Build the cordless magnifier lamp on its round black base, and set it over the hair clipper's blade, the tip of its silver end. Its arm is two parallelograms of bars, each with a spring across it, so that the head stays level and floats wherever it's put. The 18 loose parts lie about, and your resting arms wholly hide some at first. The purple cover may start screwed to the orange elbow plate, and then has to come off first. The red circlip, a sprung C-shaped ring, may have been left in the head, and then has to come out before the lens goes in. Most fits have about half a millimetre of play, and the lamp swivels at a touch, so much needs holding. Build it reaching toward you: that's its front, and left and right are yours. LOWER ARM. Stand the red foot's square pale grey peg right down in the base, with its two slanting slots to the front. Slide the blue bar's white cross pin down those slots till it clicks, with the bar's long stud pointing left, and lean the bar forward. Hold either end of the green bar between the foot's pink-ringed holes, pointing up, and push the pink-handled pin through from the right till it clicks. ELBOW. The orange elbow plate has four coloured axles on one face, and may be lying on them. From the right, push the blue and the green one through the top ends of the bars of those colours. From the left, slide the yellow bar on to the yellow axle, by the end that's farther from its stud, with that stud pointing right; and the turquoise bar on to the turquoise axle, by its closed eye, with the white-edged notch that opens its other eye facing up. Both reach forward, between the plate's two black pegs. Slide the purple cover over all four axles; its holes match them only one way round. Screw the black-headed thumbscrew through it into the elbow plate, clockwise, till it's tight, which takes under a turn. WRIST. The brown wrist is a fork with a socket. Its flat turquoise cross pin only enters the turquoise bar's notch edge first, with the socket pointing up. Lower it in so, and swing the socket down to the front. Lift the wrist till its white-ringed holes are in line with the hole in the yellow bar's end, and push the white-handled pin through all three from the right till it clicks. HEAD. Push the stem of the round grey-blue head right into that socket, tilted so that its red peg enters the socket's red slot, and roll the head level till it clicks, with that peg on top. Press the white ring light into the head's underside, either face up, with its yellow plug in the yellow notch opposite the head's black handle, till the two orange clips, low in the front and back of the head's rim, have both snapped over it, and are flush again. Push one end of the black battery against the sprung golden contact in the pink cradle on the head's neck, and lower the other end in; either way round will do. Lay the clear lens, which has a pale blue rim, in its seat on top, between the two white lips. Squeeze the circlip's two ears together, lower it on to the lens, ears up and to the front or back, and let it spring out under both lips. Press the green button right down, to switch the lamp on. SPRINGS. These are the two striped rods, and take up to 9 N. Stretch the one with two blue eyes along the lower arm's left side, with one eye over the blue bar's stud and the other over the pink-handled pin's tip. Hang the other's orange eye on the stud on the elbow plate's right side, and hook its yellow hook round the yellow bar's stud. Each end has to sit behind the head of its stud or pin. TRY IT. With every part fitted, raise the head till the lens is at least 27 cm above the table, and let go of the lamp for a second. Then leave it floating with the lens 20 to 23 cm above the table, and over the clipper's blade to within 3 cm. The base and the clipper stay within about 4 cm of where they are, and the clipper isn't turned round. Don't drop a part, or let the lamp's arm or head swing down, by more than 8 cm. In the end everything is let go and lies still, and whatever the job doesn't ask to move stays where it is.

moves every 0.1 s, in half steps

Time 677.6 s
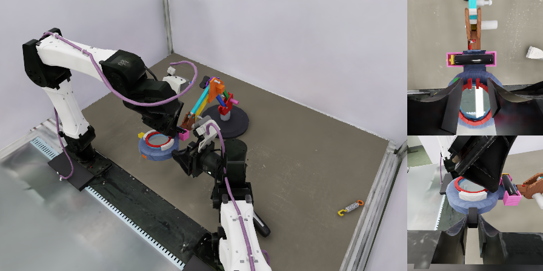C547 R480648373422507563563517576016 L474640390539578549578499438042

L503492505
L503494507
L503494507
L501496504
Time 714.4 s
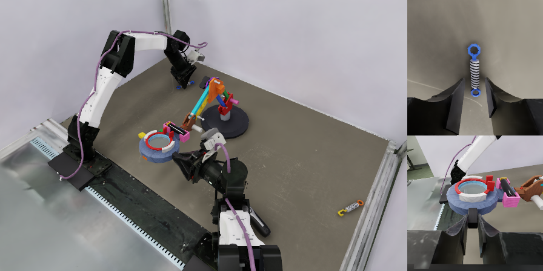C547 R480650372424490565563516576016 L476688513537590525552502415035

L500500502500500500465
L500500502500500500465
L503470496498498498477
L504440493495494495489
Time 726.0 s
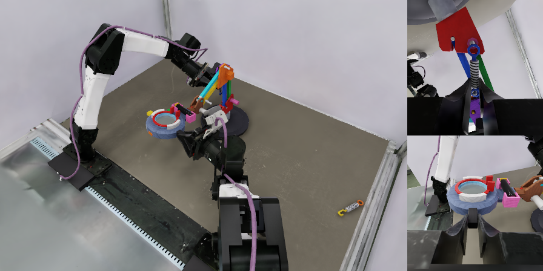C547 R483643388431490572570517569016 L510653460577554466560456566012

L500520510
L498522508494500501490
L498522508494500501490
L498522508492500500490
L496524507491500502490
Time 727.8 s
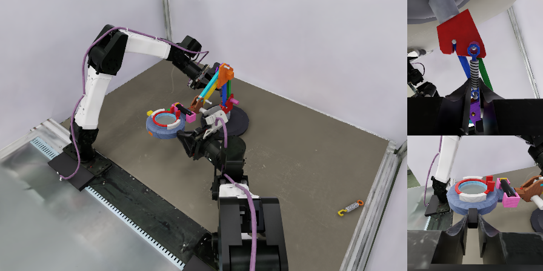C547 R483643388431490572570517569016 L511655460577552463561458567012

L499504504
L500504502
hold
L500504502
L499506504
L499506504
L499508504
L499508504
L499508504
L501506504
L501506504
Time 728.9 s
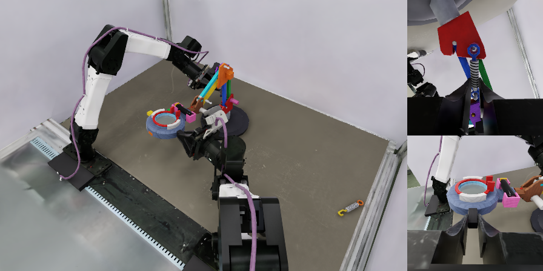C547 R483643388431490572570517569016 L511656461577552463561458567012

L502506502
L500504502
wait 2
L502502500500500498490
L502502500497502495490
L502502498495502493490
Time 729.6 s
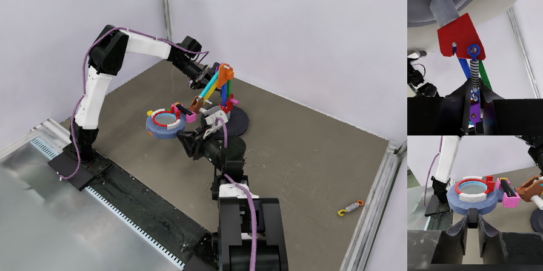C547 R483643388431490572570517569016 L511656461577552463561458567012

L502502498494504491490
L503500496492504490490
L503500496492504490490
L500500498491502494490
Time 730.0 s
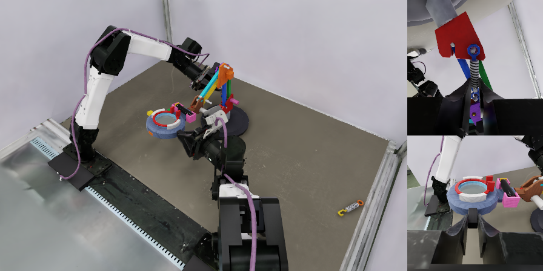C547 R483643388431490572570517569016 L512657461578548460561456566012

L500500498495500497490
hold
hold
hold
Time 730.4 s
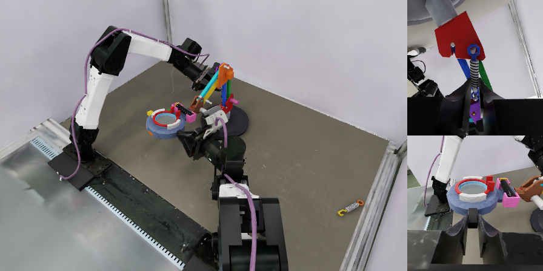C547 R483643388431490572570517569016 L511657461578547459561456567012

hold
hold
hold
hold
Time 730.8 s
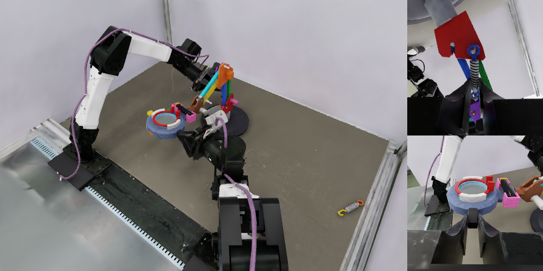C547 R483643388431490572570517569016 L511657461579546459560457567012

hold
L501500494496502499490
L504500493495504497490
L504498493493504494490
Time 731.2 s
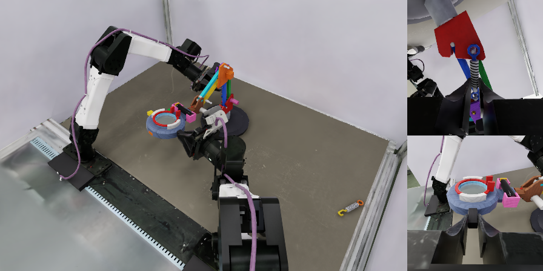C547 R483643388432490572570517569016 L511657461579545459560457568012

L506498491491506494490
L506498493491506494490
L503500495493506494490
L503498496496504497490
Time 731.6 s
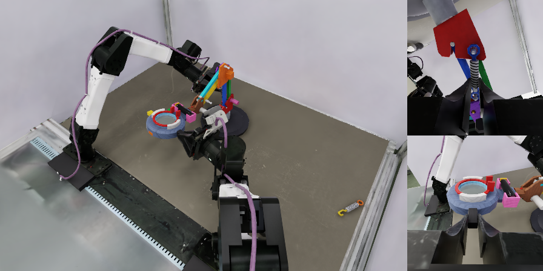C547 R483643388432490572570517569016 L512657461579542456560458568012

L501498496
L501498494
hold
L501498496
L503498496498504498490
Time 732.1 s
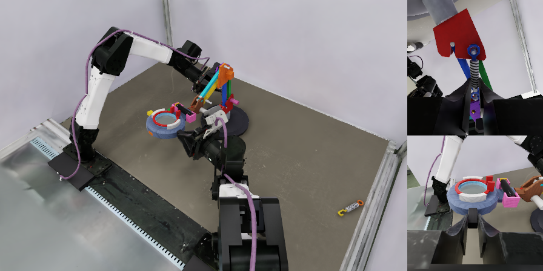C547 R483643388431490572570517569016 L512657460579542456560458568012

L503498496
L503496496
L501494496
L500494498
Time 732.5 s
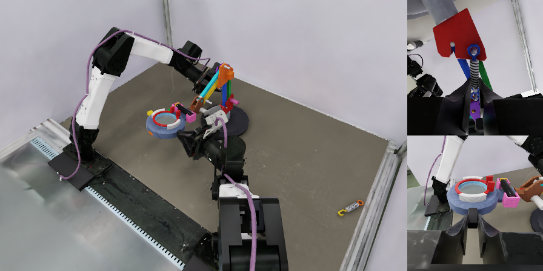C547 R483643388431490572570517569016 L512657460579541454560459568012

L500494498
L500494498
L500494498
L500494498
L500494498
L500494498
L500494498
L500494498
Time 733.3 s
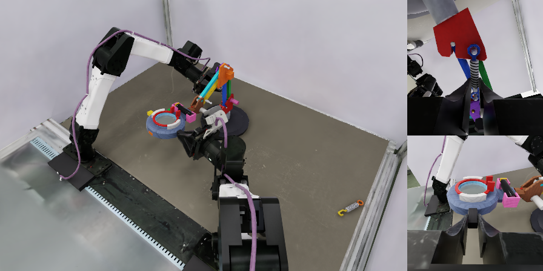C547 R483643388431490572570517569016 L512657460579541454561459568012

L500494498
L500494498
L500494498
L500492498
L501490496
L501488496
L499486496
L499486496
L499486496
L499486496
L499486496
L499486496502500498523
L501486496502500498523
L501488496500502498521
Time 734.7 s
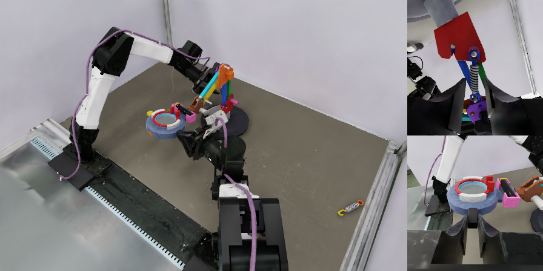C547 R483643388431490572570517569016 L512658461579543456560459568033

L497484493499504496500
L498482491497504493500
L499480494499504494500
L499482494499504494500
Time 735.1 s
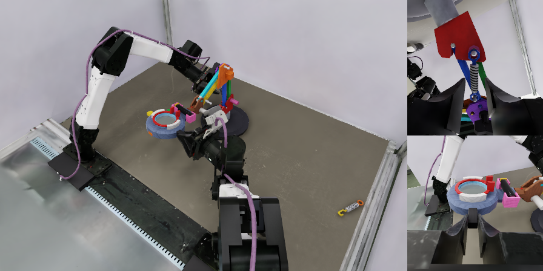C547 R483643388431490572570517569016 L512657461579544457560459568034

L499486494497504493500
L499492496497504495500
L499494496
hold
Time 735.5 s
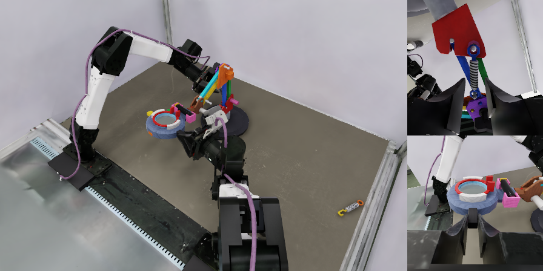C547 R483643388431490572570517569016 L512656460579542455561459568034

hold
hold
hold
hold
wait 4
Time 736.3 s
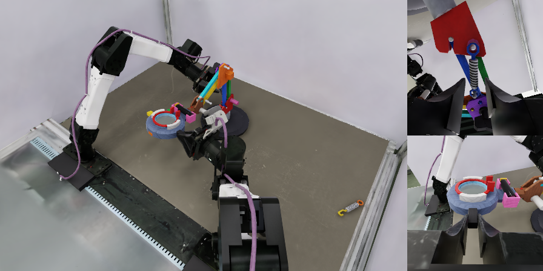C547 R483643388431490572570517569016 L512655460579541455561458568034

hold
L481494512
L461484523
L434474532510502492500
L415466538517502485500
L426468534518502483500
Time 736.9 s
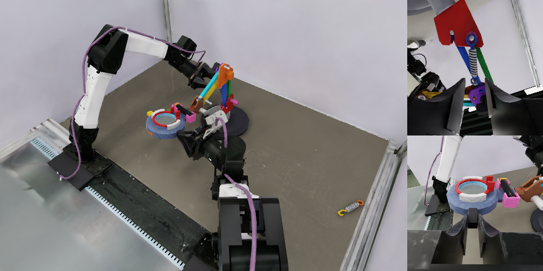C547 R483643388431490572570517569016 L505652464581540457558452565034

L434480515520504480494
L443496499523508478494
L446504485528510473500
L449496492535508466500
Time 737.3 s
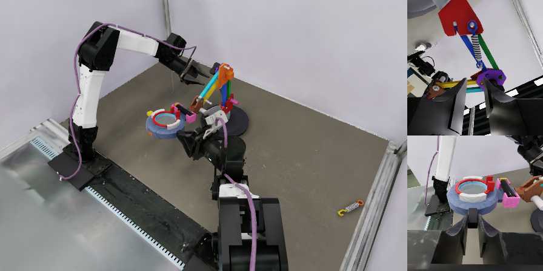C547 R483643388431490572570517569016 L497650464584536459555440558029

L452486494541508461500
L455482499545506458500
L462482496545508458500
L465486491545508458500
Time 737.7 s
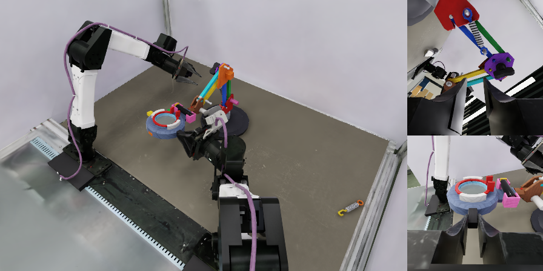C547 R483643388431490572570517569016 L491647462588528462544422544029

L469486490545508458500
L470488488545506458500
L472486486545506458500
L476484487547506459500
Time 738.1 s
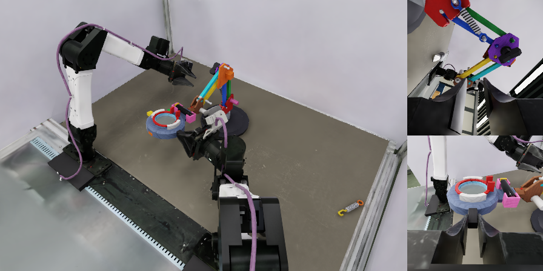C547 R483643388431490572570517569016 L487646459591519463530409527029

L481482482547506459500
L484482478545506458500
L487484475545506458500
L489482475543504458500
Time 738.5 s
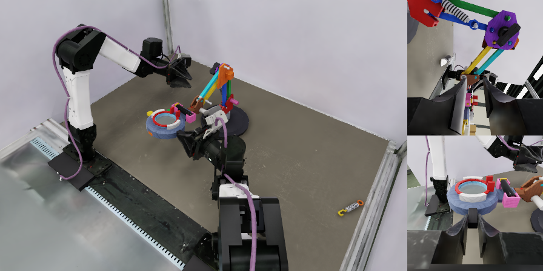C547 R483643388431490572570517569016 L485643455592509462513401507029

L493480474543502458500
L498480469543502460500
L504480462543502460500
L506484460541502459500
